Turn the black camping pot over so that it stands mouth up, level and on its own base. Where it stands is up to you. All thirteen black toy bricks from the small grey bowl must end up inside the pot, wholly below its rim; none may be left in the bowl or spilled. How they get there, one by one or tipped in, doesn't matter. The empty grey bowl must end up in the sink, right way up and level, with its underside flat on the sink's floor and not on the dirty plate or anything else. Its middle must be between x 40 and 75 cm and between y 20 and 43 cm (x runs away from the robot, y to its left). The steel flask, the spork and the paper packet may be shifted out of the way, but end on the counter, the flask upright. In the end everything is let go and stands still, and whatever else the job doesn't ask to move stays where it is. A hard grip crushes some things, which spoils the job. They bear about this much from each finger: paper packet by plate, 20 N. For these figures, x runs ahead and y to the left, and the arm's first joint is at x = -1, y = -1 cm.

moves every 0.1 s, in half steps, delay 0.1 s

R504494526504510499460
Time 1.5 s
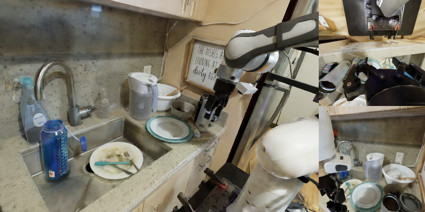C525 R567582408489599492429487431088e622483308

R506486555506518500460
R512480580510528499460
R518474599510534497461
R520474605509536495471
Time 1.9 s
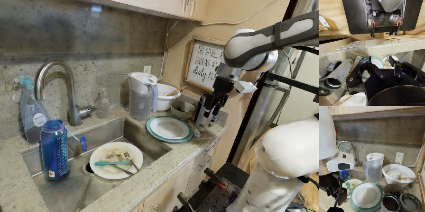C525 R567581413488599496424489436062e621482310

R521474609509536495480
R520476611509536495490
R520476611509536495500
R520478611507536496500
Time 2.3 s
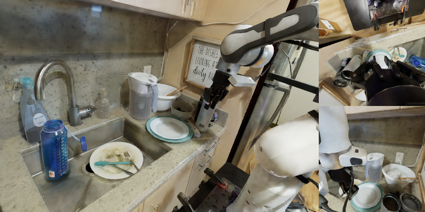C525 R569577427489599504414492449037e615478316

R520480613507536496500
R520482613507536496500
R516490585505526496500
R514494586506526498500
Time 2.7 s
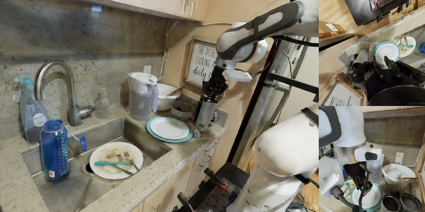C525 R571574442491599511407496463037e609475324

R513494590506528498500
R515492602508530500500
R512494580504524499500
R511498584504522499500
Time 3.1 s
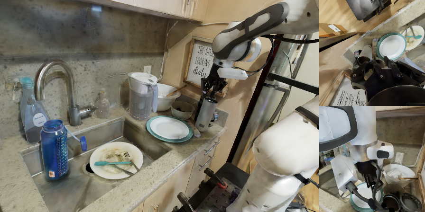C525 R573574453494599516403498474037e605473332

R511502591504524501500
R514502605506528500500
R511502582504522501500
R512506586504522499500
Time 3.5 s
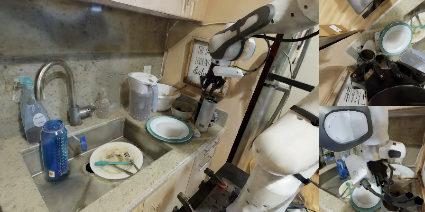C525 R574574464496598519401499484037e600473340

R512508593504522501500
R512506599506524500500
R511506582504520501500
R509506577504518499500
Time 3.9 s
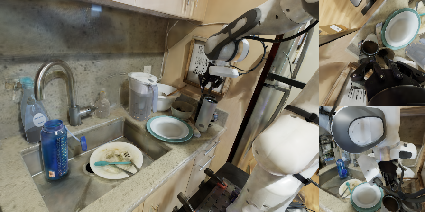C525 R576575475498597522400500493037e595473348

R509506569502516499500
R507502563503514501500
R507502556503512501500
R507500550503512501500
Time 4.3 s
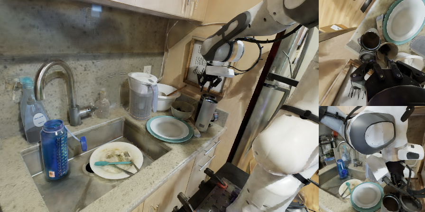C525 R577576484500597524400500500037e591475356

R507500542503510501500
R505500538503510501500
R505500536503510501500
R504498534503508501500
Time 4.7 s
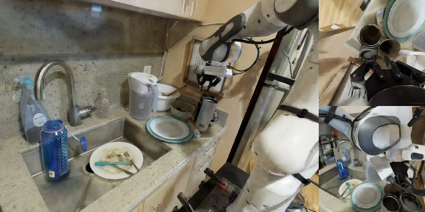C525 R577577487501597525400501503037e590476359

R504498534503508501500
R504498528501508502500
R503498522501506502500
R503496516
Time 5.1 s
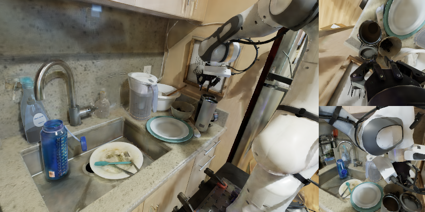C525 R578577490502597525400501505037e589476361

R502496512
R502496512
R502496512
R501496510
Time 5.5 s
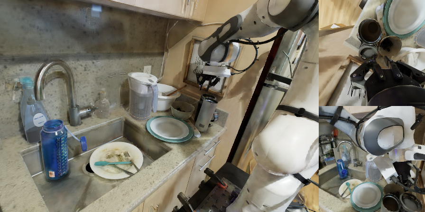C525 R578577491502597526400501505037e588477362

R502498506
hold
hold
hold
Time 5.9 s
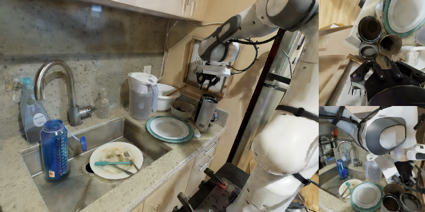C525 R578577492502597526400500507037e588477362

hold
hold
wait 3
R501522504
R503544510
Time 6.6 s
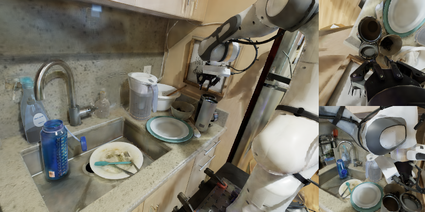C525 R578577492502597526400500507037e588477363

R503544510
R505552515
R503550518
R503546518504496501500
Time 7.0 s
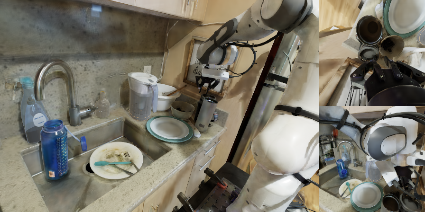C525 R578583492502597524400500509037e586478366

R505538515504494501500
R505532515504494501500
R504526513506494500500
R502522512506496498500
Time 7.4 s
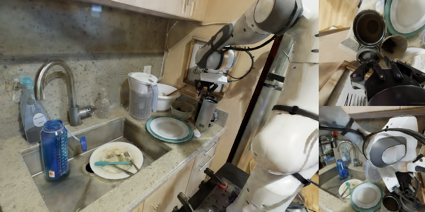C525 R579589494502597523400500509037e585480369

R502522512506496498500
R501522510504496499500
R501522510504496501500
R501516510504496501500
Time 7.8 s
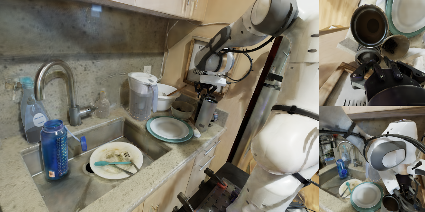C525 R579591494502597524400500509037e584481371

R503510510506494500500
R503506510506494498500
R502502508506494498463
R502502506504494499463
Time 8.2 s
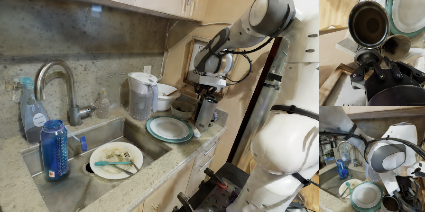C525 R579593495502597524400500509035e584481372

R502502506504494499466
R502502506504496499475
R501502502503498501485
R502504499503498501489
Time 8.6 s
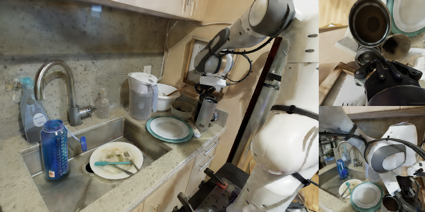C525 R579593496502597525400500507012e584481372

R502504499502498499489
R502504499502500499489
R504502499
R504502499
R504504499
R504502499
R504502499
R504502499
R504502499
R504502499
R504502499
R504502499
R504502499
R504502499
R504502499
R504502499
R504502499
R504502499
R504502499
R499486498
R495468497
R490442495500496500490
R485416492500492500490
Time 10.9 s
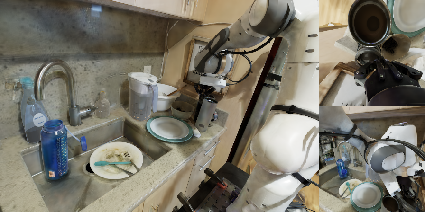C525 R578593496501597526400500506012e584481371

R484390490500484500490
R487374485497480499490
R484344495502474499490
R481326491500470500490
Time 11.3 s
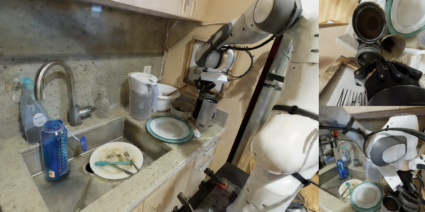C525 R576584496499597526400499499012e585480368

R471324503499480498490
R464322519499490498490
R470362520
R478368515496508495490
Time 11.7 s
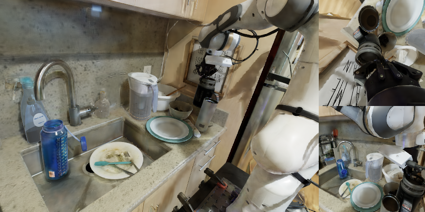C525 R572562498495596527401498489012e588477363

R485368513496518495490
R490360482496534495490
R494352454496546493490
R476388430496548493490
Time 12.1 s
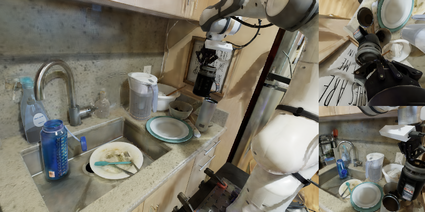C525 R569545499496596527400497496012e588477362

R459422414496544495490
R450454413497540497490
R444480415497536497490
R444496415496536495490
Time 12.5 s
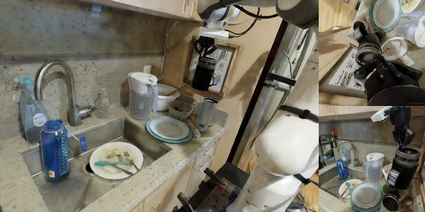C525 R560535490502596526401497516012e588475356

R444502415498534494490
R464498430498528494490
R475508426499530496490
R486520423499536496490
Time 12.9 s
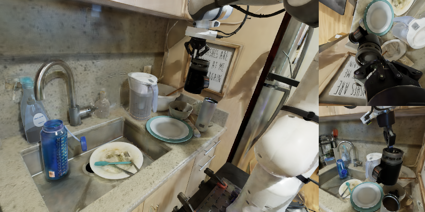C525 R551538483505597525404498527012e588474353

R489530418500540494490
R501532408500546494490
R514532402501550496490
R523516418503542497490
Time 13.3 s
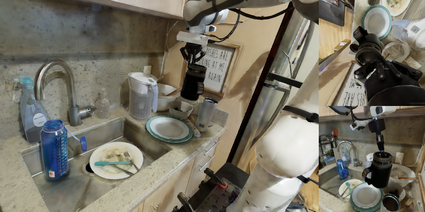C525 R547546472510597521411499546012e590473348

R525508411503544497490
R520504404505548496490
R517498419505540494490
R509504414503542495490
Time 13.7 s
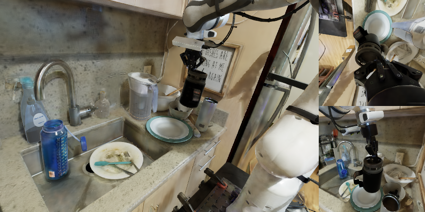C525 R547550462514597519421499562012e592473343

R503508409503544495490
R503508415503542495490
R500514412502542493490
R501518408502544493490
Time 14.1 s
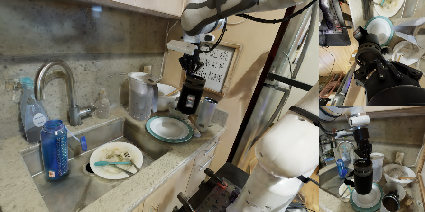C525 R544554453516597516432499573012e594472339

R501520410502542493490
R500522406502544493490
R500522404503544495490
R500522404503544495490
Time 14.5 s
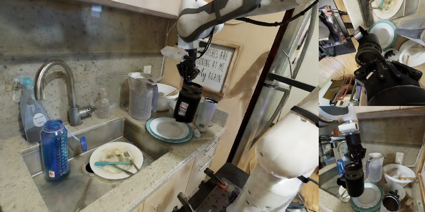C525 R541560442520597513446500584012e594472336

R496522401503544495490
R495522397501546497490
R494520399501544497490
R496528405501544497490
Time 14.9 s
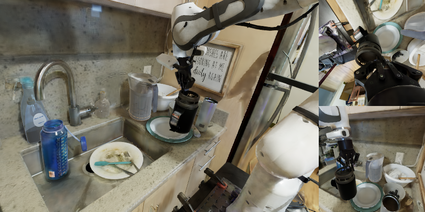C525 R538568429523597509465500594012e595472333

R497534409501544497490
R498542411501544497490
R500526433502532499490
R502534445502528499490
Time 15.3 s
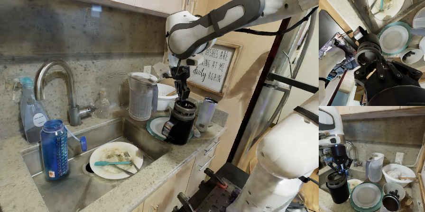C525 R536575419526597504480501598012e595473331

R501538456503526501490
R502544460503524501490
R499542463503522501490
R499530471502518499490
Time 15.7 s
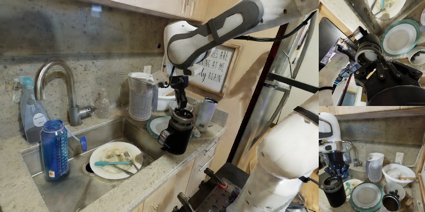C525 R536583413525597502490501599012e594473331

R498524480502514499490
R498518488502512499490
R498516492502510499490
R498514492502508499490
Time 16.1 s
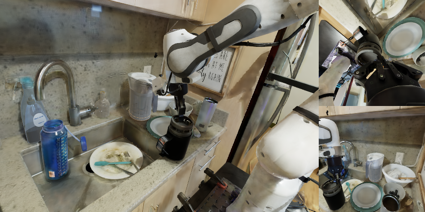C525 R536589411525597501493501600012e593472331

R498510494502508499490
R498508494502508499490
R501506496502508499490
R501506496501506497490
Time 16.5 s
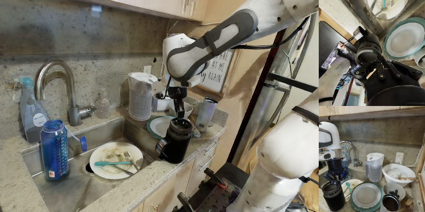C525 R536592410525597501494501600012e593472333

R501506496501506497490
R501506496501506497490
R501506496501506497490
R503506495501508497490
R503506495501506497490
R503506495
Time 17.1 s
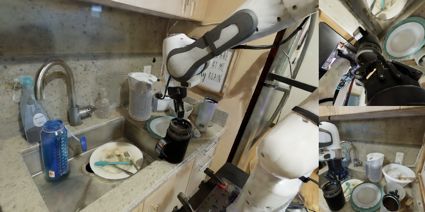C525 R535592410525597501496500600012e592472333

R503506495
R503504497
R503504497
R503504497
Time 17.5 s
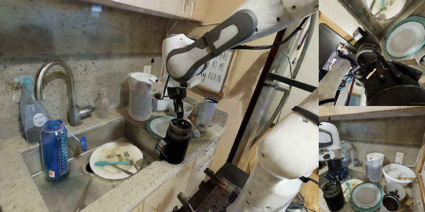C525 R535592410525597501497500600012e592472333

R506502498
R506502500
R506502500
R506502500
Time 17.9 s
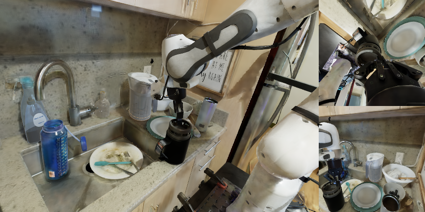C525 R535593410525597501497500600011e592472333

R506502500
R506502500
R506502500499500498526
R506502500499500498526
